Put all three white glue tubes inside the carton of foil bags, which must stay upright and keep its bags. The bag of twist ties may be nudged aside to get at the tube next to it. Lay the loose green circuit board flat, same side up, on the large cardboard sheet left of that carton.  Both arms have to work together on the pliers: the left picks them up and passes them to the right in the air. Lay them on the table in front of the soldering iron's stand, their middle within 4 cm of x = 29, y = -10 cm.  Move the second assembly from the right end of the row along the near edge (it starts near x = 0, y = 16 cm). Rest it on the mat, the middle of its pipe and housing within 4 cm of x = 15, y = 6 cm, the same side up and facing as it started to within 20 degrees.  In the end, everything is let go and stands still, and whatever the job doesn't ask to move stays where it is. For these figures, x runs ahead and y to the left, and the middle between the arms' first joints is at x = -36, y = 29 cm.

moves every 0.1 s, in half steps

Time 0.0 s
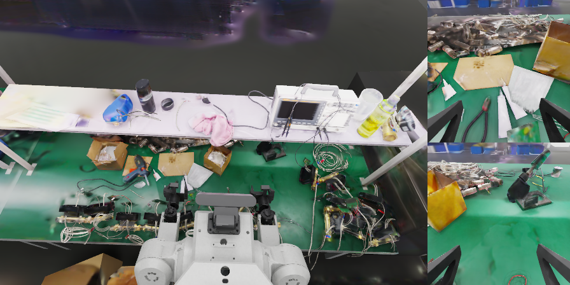C557 R575825389499536593600500501089e567816230 L455827389504538593600500495089e453815231

L490518500491502496500
L477532499479506490500
R498496502 L465546499471510490500
L457544507470510494500
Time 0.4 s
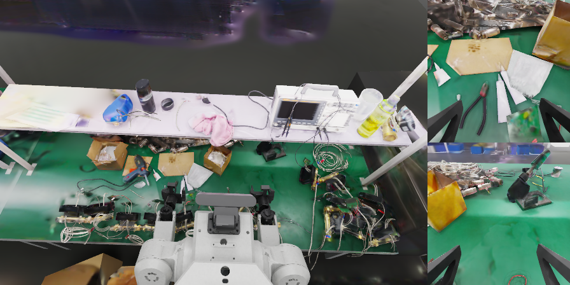C557 R575825389499536593600500501089e567816230 L451836388511552585599493491089e449816234

L456542514467512499500
L459542517466512501500
L457536520466512505500
L456536522467512509500
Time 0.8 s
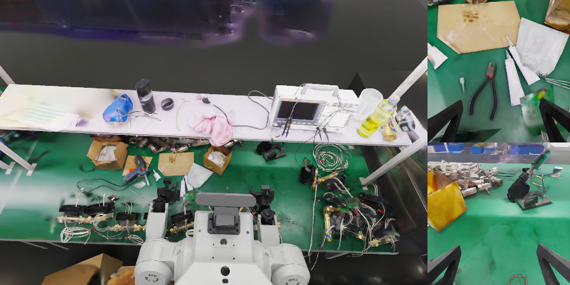C557 R575825389499536593600500501089e567816230 L444846390516571568599491486089e436818244

L462534514474510512500e313458563
L466542505474512514500e298440558
L465552497472512514500e308432560
L461546498476510513500e338436556
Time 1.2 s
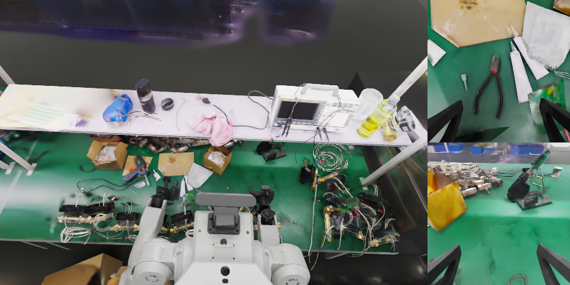C557 R575825389499536593600500501089e567816230 L442851391517578561598492482089e417814250

L463538498482508512500e361440548
L466532495486508511500e388446539
L472526494490506510500e412454529
L479518496495504507500e437464522
